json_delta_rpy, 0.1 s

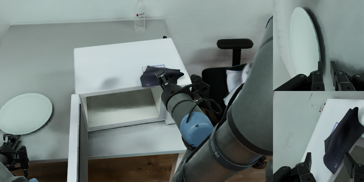R 514 -140 334, 94 13 -32, -24 -43 -87, 57. L 514 441 25, 86 -1 -51, -51 0 -86, 15. Camera -122 -3 961, 68 -5 -73, -8 -100 0

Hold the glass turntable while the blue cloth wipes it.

{"right": {"position": {"x": 0.0, "y": 0.1, "z": -11.7}, "rotation": {"roll": 5.2, "pitch": -2.9, "yaw": -1.1}, "grip": 0.64}, "left": {"grip": 0.17}}
